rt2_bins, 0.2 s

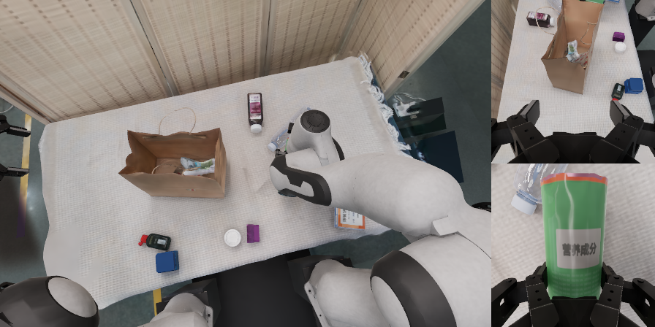R 404 -209 100, -1 0 -100, -40 -92 0, 56. L 462 444 441, 0 -57 -82, -100 0 0, 85. Camera 153 12 1008, 30 -7 -95, -21 -98 0

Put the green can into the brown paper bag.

0 131 143 160 128 128 101 208 128 128 128 128 128 128 0
